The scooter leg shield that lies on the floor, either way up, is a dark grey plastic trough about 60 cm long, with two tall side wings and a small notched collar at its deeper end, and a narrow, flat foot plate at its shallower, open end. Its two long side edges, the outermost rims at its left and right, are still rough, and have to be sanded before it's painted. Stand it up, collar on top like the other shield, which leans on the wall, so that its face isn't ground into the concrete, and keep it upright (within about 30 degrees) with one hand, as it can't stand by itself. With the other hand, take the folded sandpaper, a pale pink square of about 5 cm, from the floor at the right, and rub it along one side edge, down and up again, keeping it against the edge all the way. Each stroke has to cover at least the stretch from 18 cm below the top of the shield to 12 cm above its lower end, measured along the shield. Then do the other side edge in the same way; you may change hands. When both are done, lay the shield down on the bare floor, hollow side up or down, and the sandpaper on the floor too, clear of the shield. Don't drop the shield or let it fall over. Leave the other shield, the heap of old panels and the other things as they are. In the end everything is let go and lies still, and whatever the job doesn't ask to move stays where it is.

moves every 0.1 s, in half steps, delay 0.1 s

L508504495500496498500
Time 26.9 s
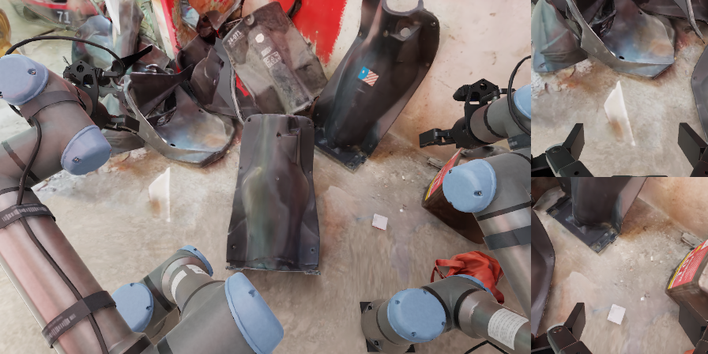C556 R620641375504588547600497498087 L412639380502587549600500496088

L519510487498492496500
L527514484498490496500
L525514484498492498500
L523512486500492498500
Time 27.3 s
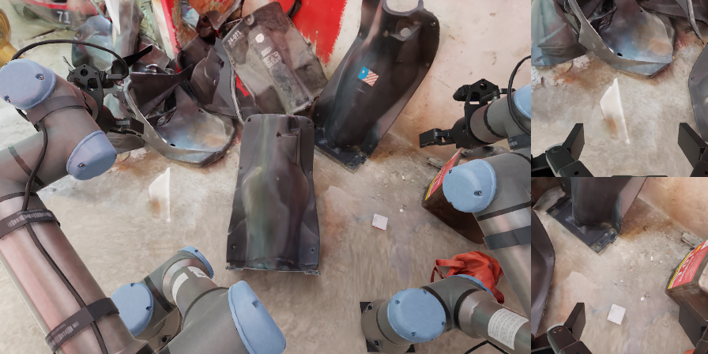C556 R620641375504588547600497498087 L416641378501588548600498501088

L523512484500490496500
L525512484500490496500
L527514484498490496500
L527514484498490496500
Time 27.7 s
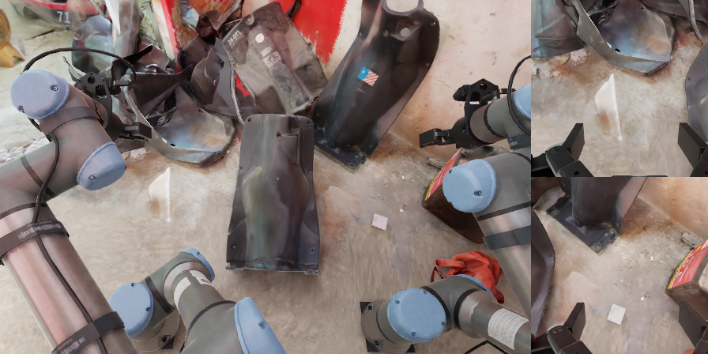C556 R620641375504588547600497498087 L420643375501588548600496506088

L527514484498490496500
L523512484500490496500
L523512486498492496500
L523512484498490496500
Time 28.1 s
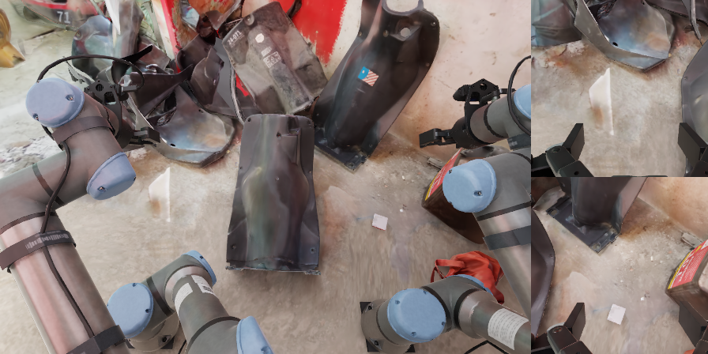C556 R620641375504588547600497498087 L424646372500588547599493513088

L527514484498490496500
L528516482500490496500
L527514484500490496500
L525514484498490496500
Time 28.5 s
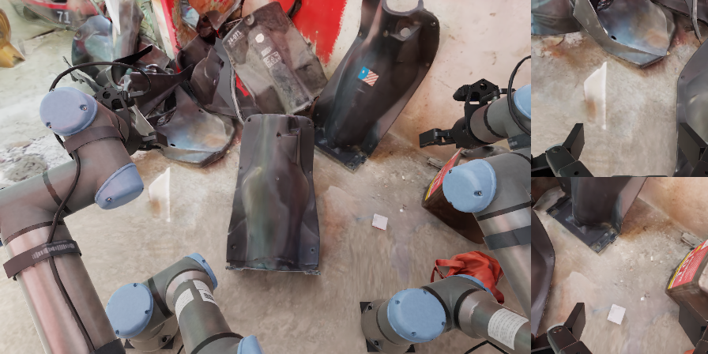C556 R620641375504588547600497498087 L429648369500589546598491519088

L525512484498490496500
L521512486498492496500
L523512486500492496500
L523512486500492496500
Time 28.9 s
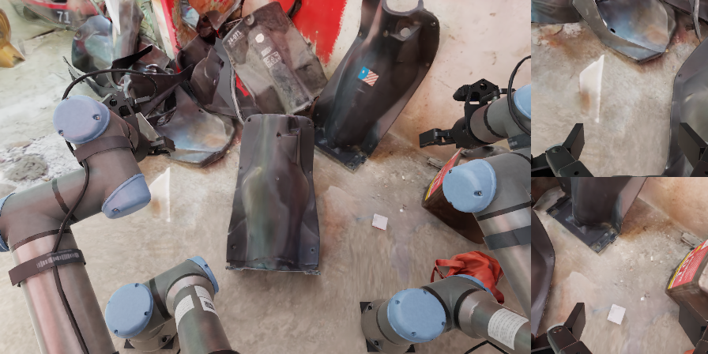C556 R620641375504588547600497498087 L433650367499589546596488524088

L525514484500490496500
L525512484498490496500
L525514484498490496500
L527512484498490496500
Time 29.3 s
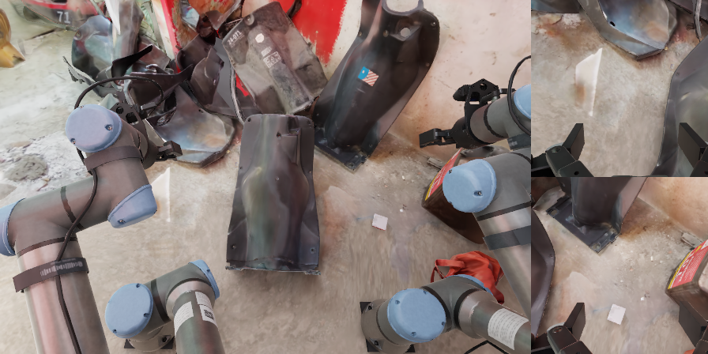C556 R620641375504588547600497498087 L438653364499589545594486530088

L525514484498490496500
L523512486500492498500
L521512486500492498500
L523512484500490498500
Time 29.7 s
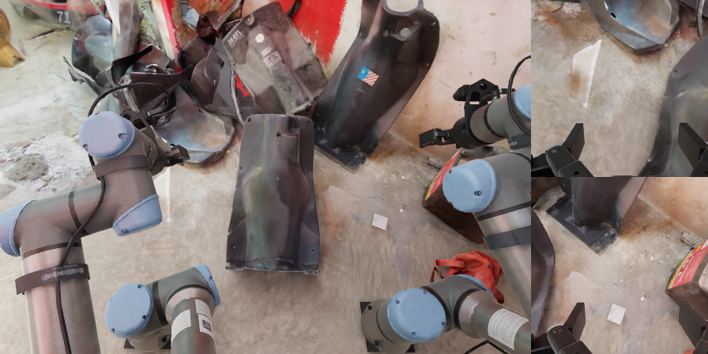C556 R620641375504588547600497498087 L442655361498590544592484536088

L525512484498490496500
L525514484498490496500
L525514484498490496500
L528514482500490496500
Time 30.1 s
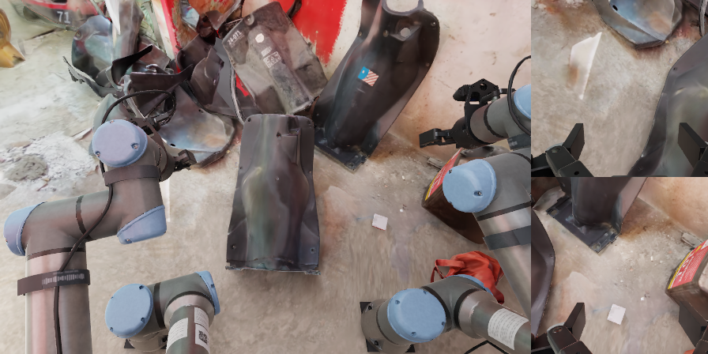C556 R620641375504588547600497498087 L446657358498590543589482541088

L527514484500490496500
L523512486500492496500
L521512486498492496500
L521512486498492496500
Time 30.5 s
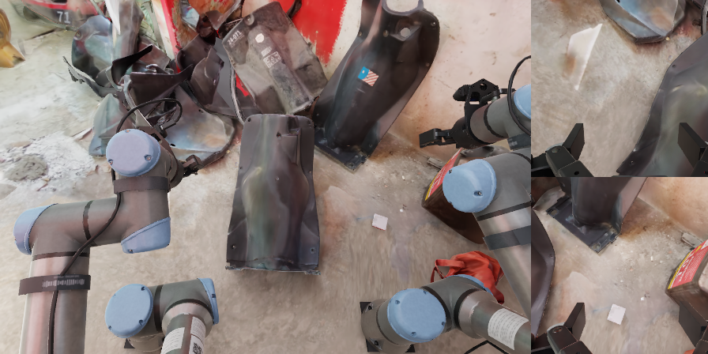C556 R620641375504588547600497498087 L451660356497590543586480546088

L525514484498490496500
L527514484498490496500
L527514484498490496500
L525514484498490496500
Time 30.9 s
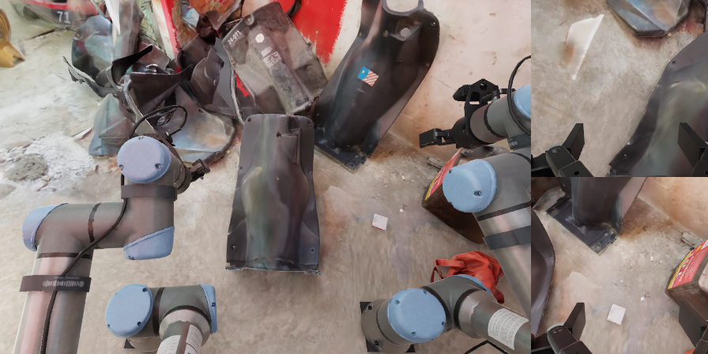C556 R620641375504588547600497498087 L455662353497591542583479552088

L525516484498490496500
L521514488500492496500
L523512488500492496500
L523512486500490496500
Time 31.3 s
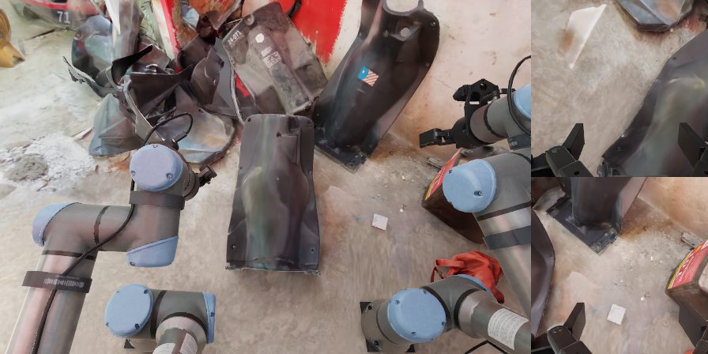C556 R620641375504588547600497498087 L460664350497591541579477556088

L525514484498490496500
L525516484498490496500
L525516484498490496500
L527514484498490496500
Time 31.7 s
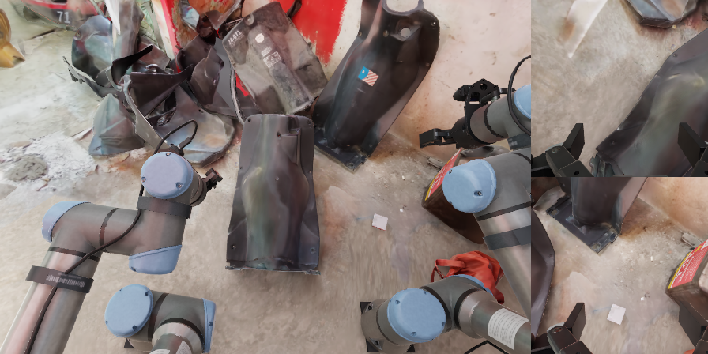C556 R620641375504588547600497498087 L464666347497591541575475561088

L525514484498490496500
L521512488498492496500
L521514486498492496500
L523514486498490496500
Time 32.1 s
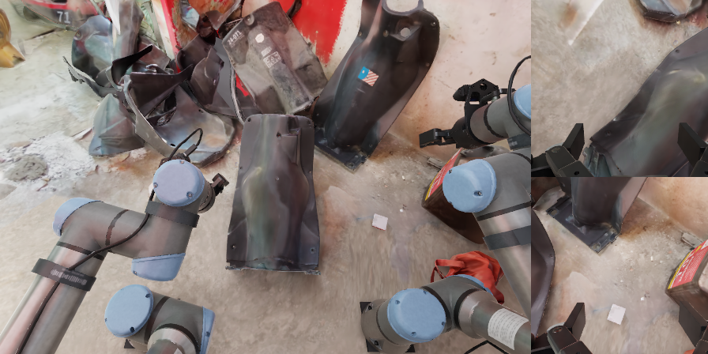C556 R620641375504588547600497498087 L468669345497592540570474566088

L527516484498490496500
L525514484500490496500
L525516484500490496500
L525514484498490496500
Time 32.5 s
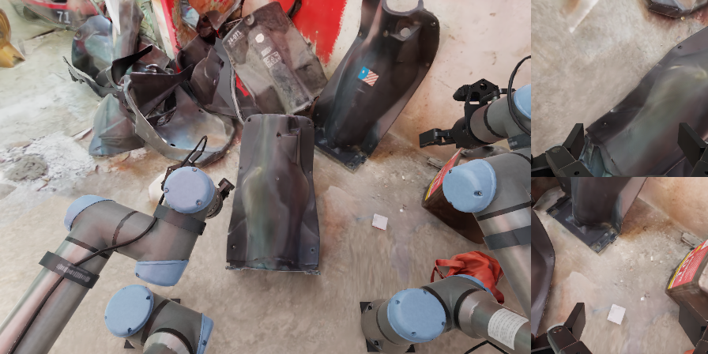C556 R620641375504588547600497498087 L473671342497592539566472570088

L527516484498490496500
L521512488498492498500
L521512486500492496500
L521514486498490496500
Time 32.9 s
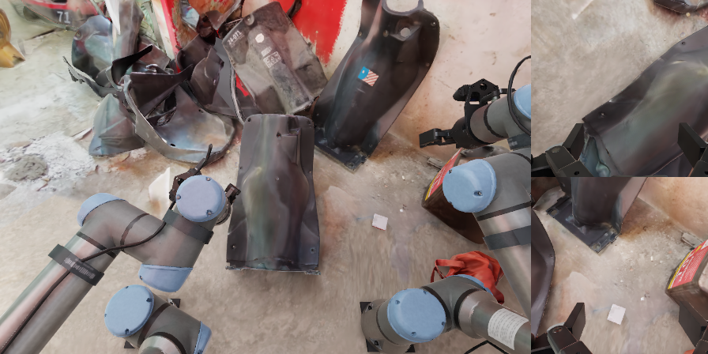C556 R620641375504588547600497498087 L477674339497592538561471574088

L524516482498488496500
L524518482498488496500
L524516482498490496500
L524518482498490496500
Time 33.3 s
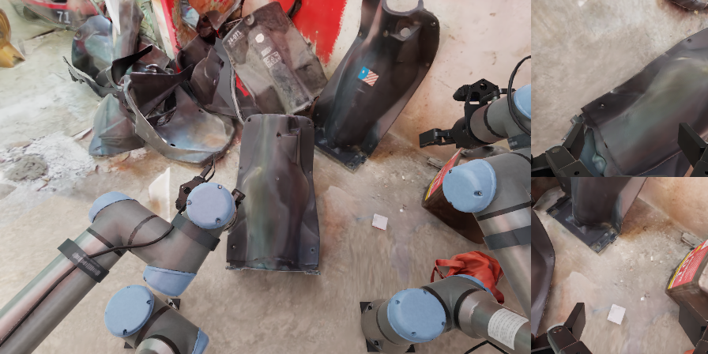C556 R620641375504588547600497498087 L481676336497593537555470578088

L523518484498490496500
L517512489500492496500
L515514487500492496500
L513516483498490496500
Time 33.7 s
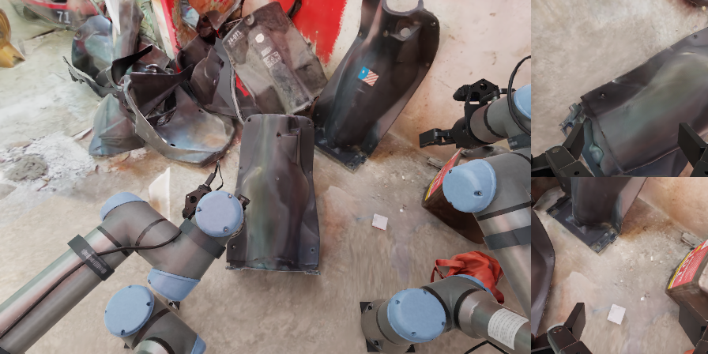C556 R620641375504588547600497498087 L485679333498593536549469581088

L518522479498488496500
L518522479498488496500
L518522479498488496500
L518522479498488494500
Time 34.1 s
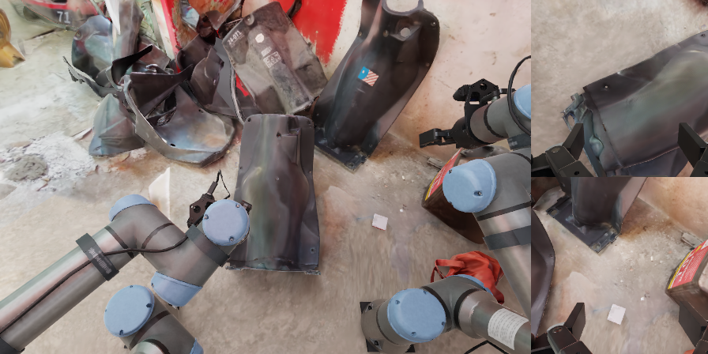C556 R620641375504588547600497498087 L487682330498594535543469585088

L513518483498490496500
L513520483498490496500
L511520483498490496500
L512524479498488494500
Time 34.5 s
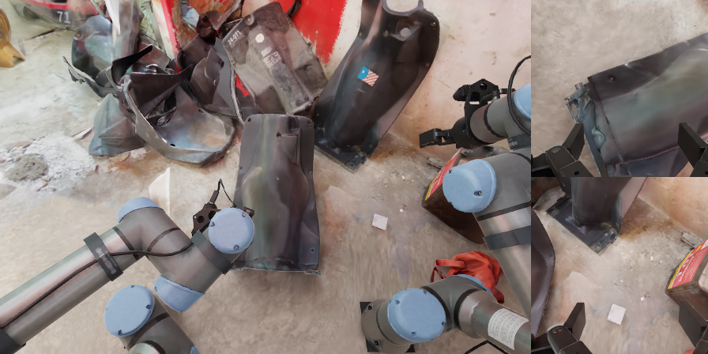C556 R620641375504588547600497498087 L490686327498594534536469588088

L512524479500488494500
L512524477498486494500
L512524479498486496500
L509516485498490496500
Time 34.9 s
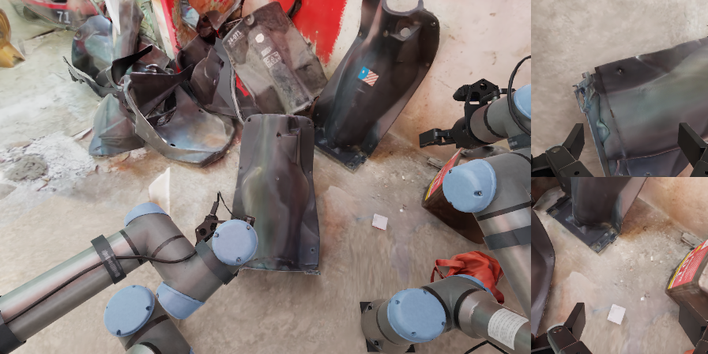C556 R620641375504588547600497498087 L492690323499594534527468591088

L509518485500492496500
L509518483500492496500
L510522479498490496500
L509520483498490496500
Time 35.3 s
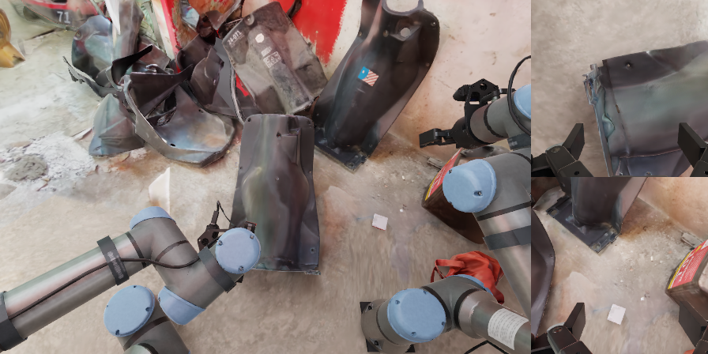C556 R620641375504588547600497498087 L494693320499594533521468592088

L507518485498490496500
L507516487498492496500
L505514488498492498500
L507514489500494498500
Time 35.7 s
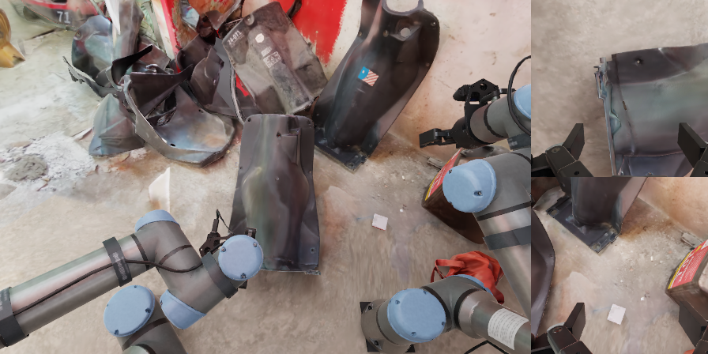C556 R620641375504588547600497498087 L495696317500595532515468594088

L507512489500494498500
L505508492
L502506494498496498500
L502508494
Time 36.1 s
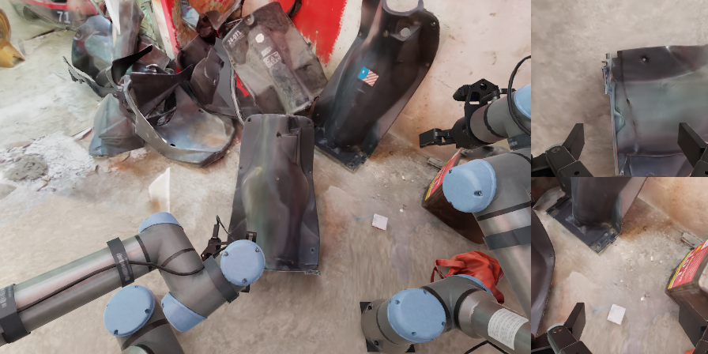C556 R620641375504588547600497498087 L496698315500595532512468594088

L503510492500496498500
L503508492
L502506494500496498500
L504506494
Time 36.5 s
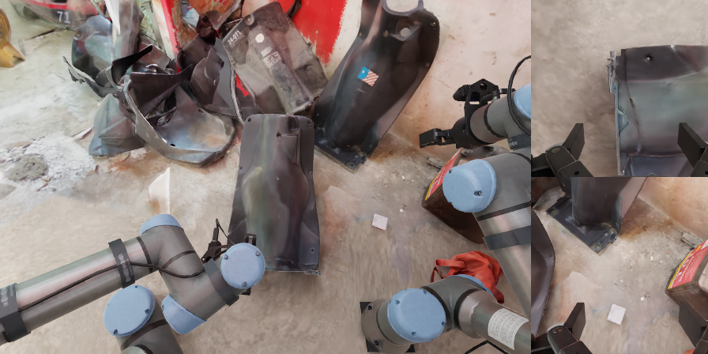C556 R620641375504588547600497498087 L496699314500595532509468594088

L504508494498496498500
L502506494
L500506496
L502504496500498500500
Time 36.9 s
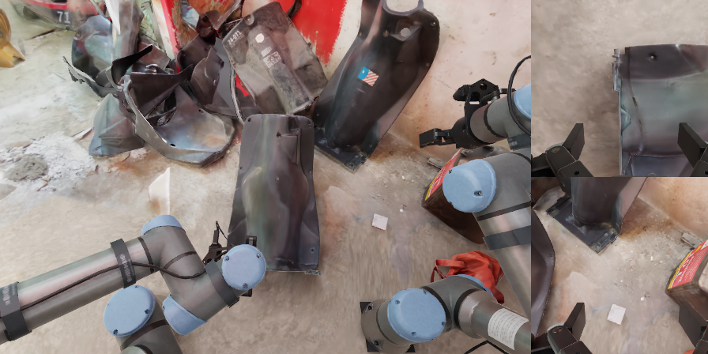C556 R620641375504588547600497498087 L497700313500595531507469595088

L502506496
L502504496500496500500
L502504498
L502504496
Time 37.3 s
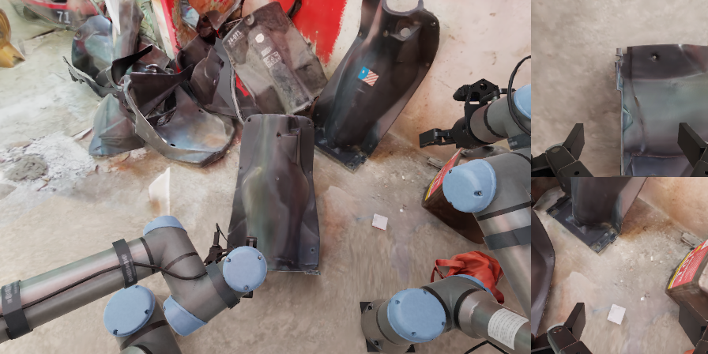C556 R620641375504588547600497498087 L497701313500595531506469595088

L502504496500498498500
L502504496
L502504496
L502504496
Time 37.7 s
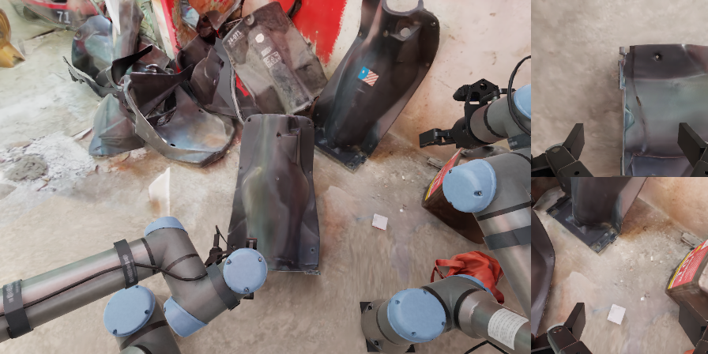C556 R620641375504588547600497498087 L498701312500595531504469595088

L500504498
hold
hold
hold
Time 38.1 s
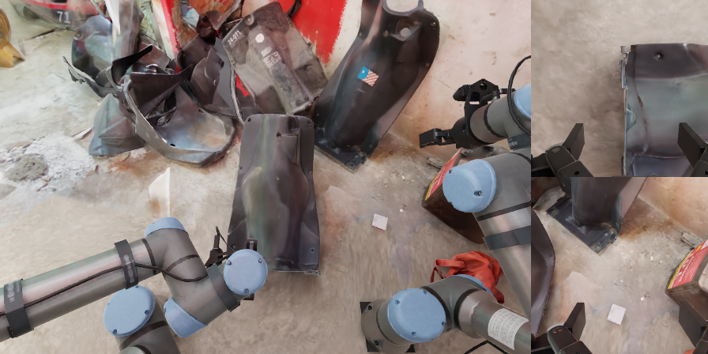C556 R620641375504588547600497498087 L498702312500595531504469595088

hold
L496510502500498500460
L492520505500498500460
L490528505500498500460
L492526505500500498470
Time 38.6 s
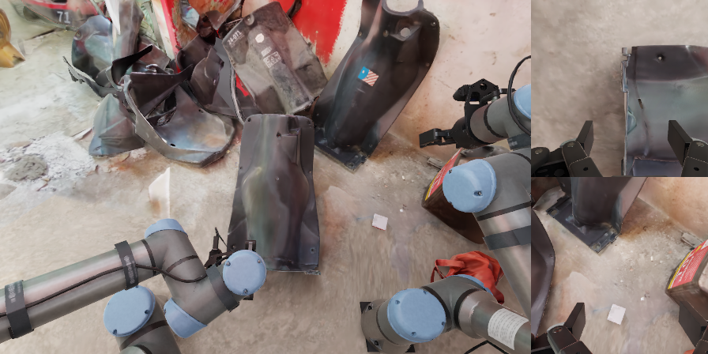C556 R620641375504588547600497498087 L497704312500595531504469595065

L492522503500500498486
L492518505500500500495
L494514504
L498514504
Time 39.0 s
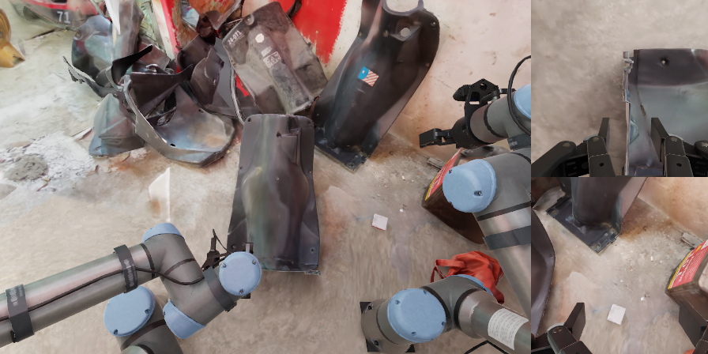C556 R620641375504588547600497498087 L495708313501595531503469595042

L498514504
L498516504
L498514504
L500512504
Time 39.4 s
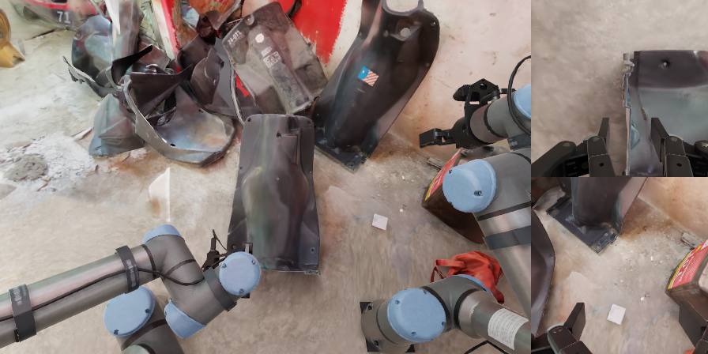C556 R620641375504588547600497498087 L495710314500595531503469595042

L500510504
L500510502
L500510502
L500508502
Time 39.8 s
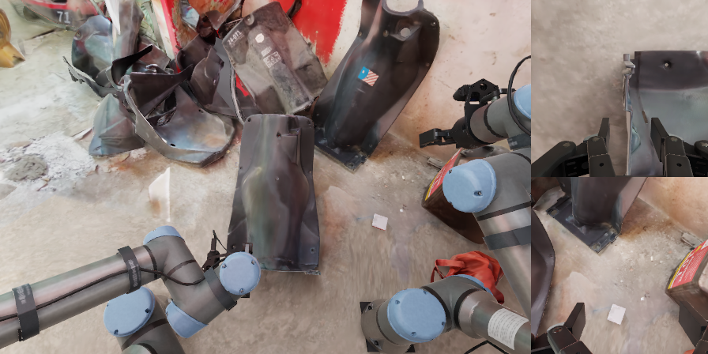C556 R620641375504588547600497498087 L495712314500595531503469595042

L500508502
L500506502
L500506502
L500506502
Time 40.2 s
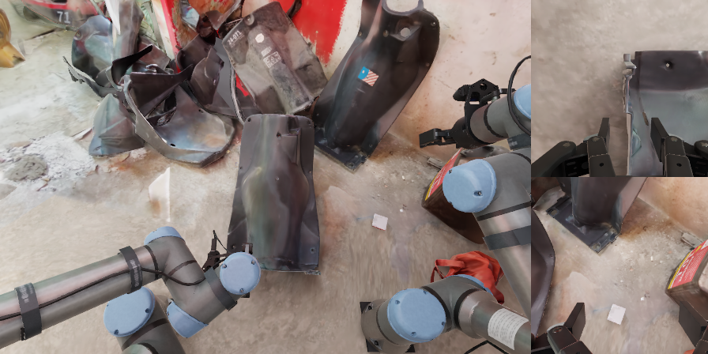C556 R620641375504588547600497498087 L495713315500595531503469595042

L498508500
L500506500
L500506500
L500506502
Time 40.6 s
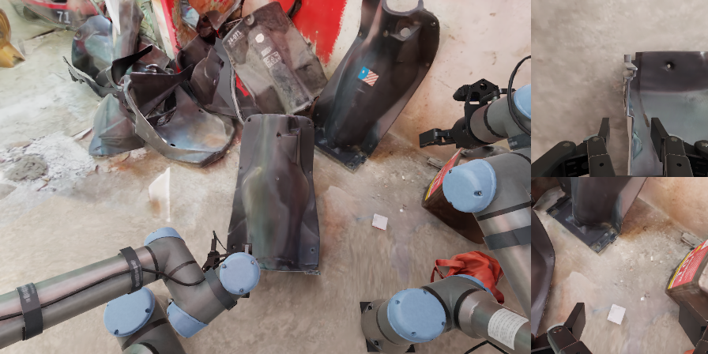C556 R620641375504588547600497498087 L494714315500595531503469595042

L500506502
L500506502
L500506500
L500504500
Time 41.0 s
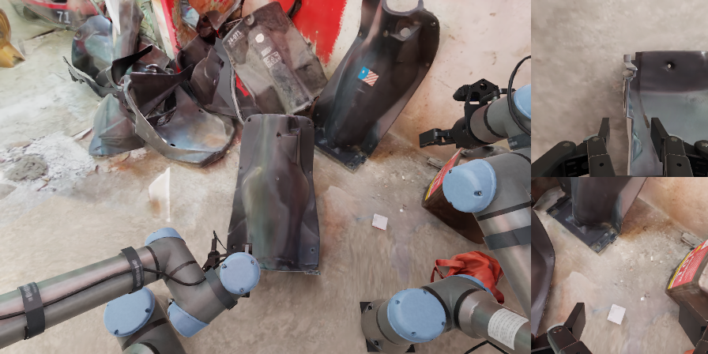C556 R620641375504588547600497498087 L494715315500595531503469595042

L500502500498500498460
L500500500498500498460
L500500500500500498460
L500500500500500500474
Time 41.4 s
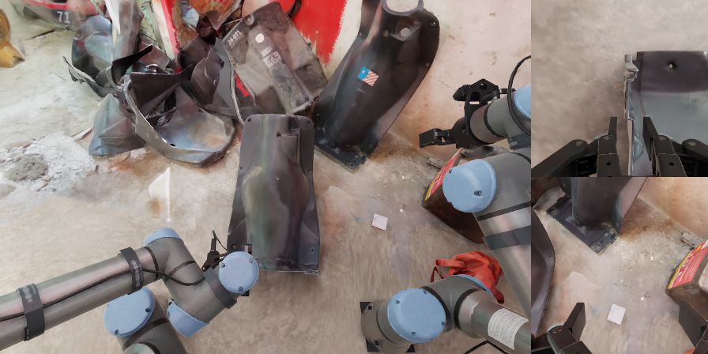C556 R620641375504588547600497498087 L494716315501595531503469595019

L500500500500500500490
L500500500500500500492
L500500500500500500492
L500500500500500500492
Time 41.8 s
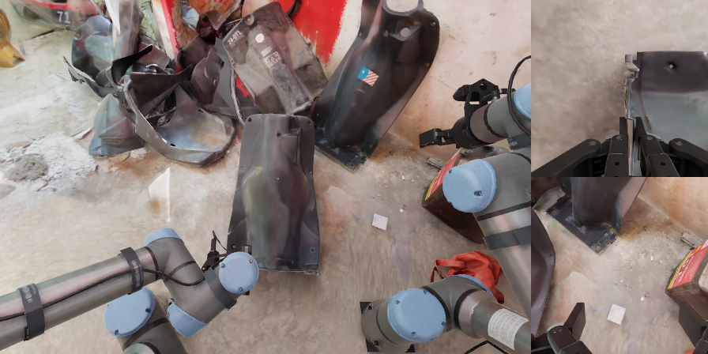C556 R620641375504588547600497498087 L494716315501595531503469595009

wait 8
R500512498498502500500 L503498492
R498524496496504502500 L503498484
R498534496494504502500 L504496478500498500492
R496534496494504502500 L504496478
R498534496494504502500 L504494478
R496536496494504502500 L504494480500498500492
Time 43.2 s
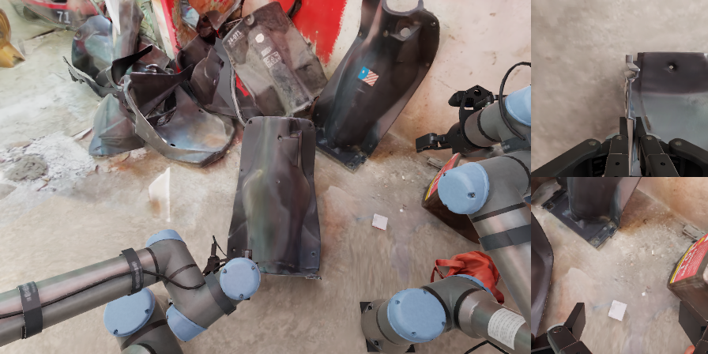C556 R620647374504590544600497496087 L495715312500595531502469595009

R498534496494504502500 L504494480
R496532496494504502500 L503494482
R496532496494504502500 L506496478500498500492
R496534496494504502500 L506496474
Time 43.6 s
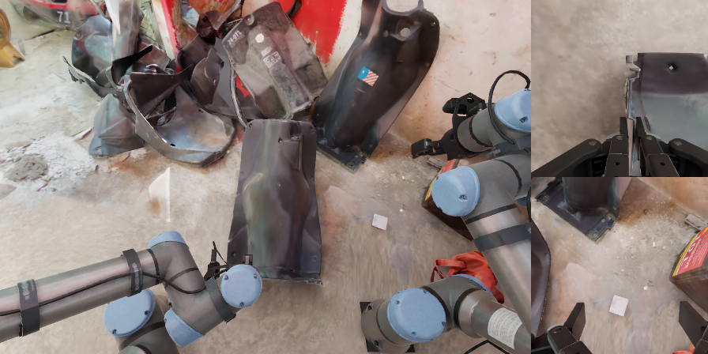C556 R619652373505591541600498493087 L495715308500595531501469595008

R496536496494504502500 L507496468502496498492
R496534496494506502500 L505496468
R496534496494506502500 L506496470500496500493
R498534496494504502500 L506496470
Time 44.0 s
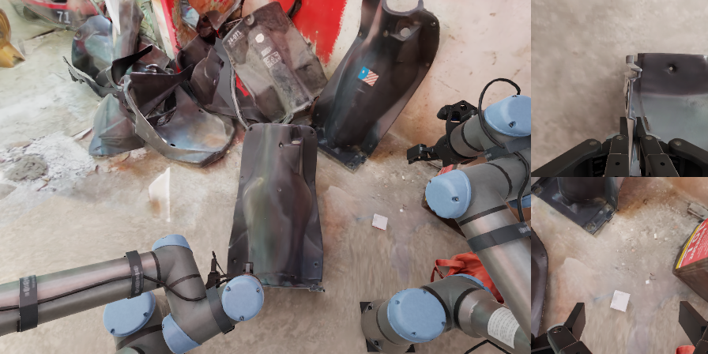C556 R619658372505593537599499490087 L496714303500595531499469595008

R498536496494504502500 L506498470
R498534496494504502500 L504498470502498498493
R496532496494504502500 L506498470
R496532496496504502500 L507498468500496498493
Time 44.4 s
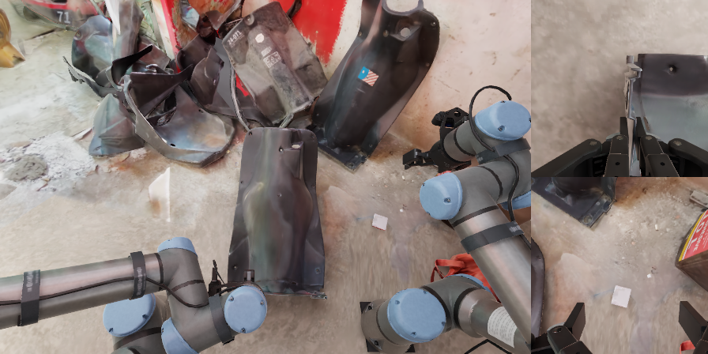C556 R619664371505594534599499487087 L497714297499595531498469595008

R496534496496504502500 L507498468
R498534496494504502500 L507498468500496500493
R498532496494504502500 L507498466
R498534494494504502500 L507498466
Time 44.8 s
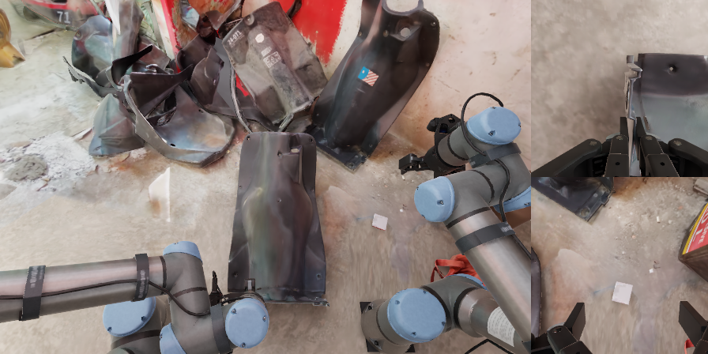C556 R618670371505595530599500485087 L498714292499595531496469595008

R496534494494506502500 L505498466500498500493
R496532496494504502500 L505498468
R496524498 L504498478
R498524498496502502500 L506498478500498500493
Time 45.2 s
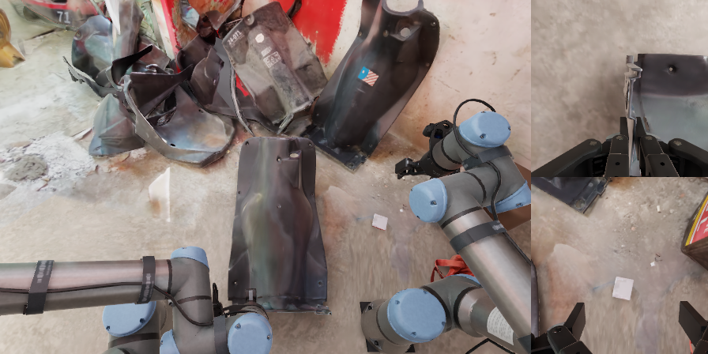C556 R618675370505596527598500482087 L498714286498595531495469595008

R498526496496504502500 L506498474
R498532496494506502500 L507498466500496500493
R496534494494504502500 L505500466
R496534496494504502500 L507498466
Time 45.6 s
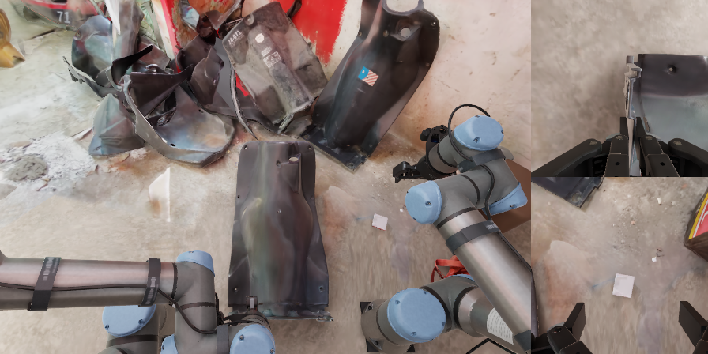C556 R618680369505597524598500480087 L499714281497595531494469595008

R496534494494504502500 L507498466500498498493
R498532496494506502500 L507498466
R498532496494504502500 L507500466
R498524498 L504500476500498500493
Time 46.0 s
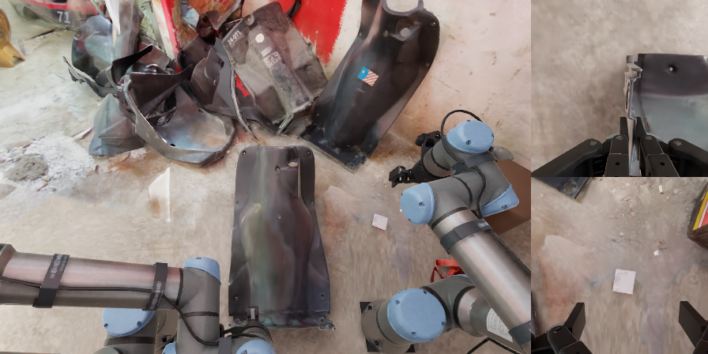C556 R617686368504598520597500477087 L500714275497595531492469595008

R498526496496502502500 L504498478
R498528496496504502500 L504498476
R496534494494506502500 L507498468500498500493
R496534494494506502500 L507500468
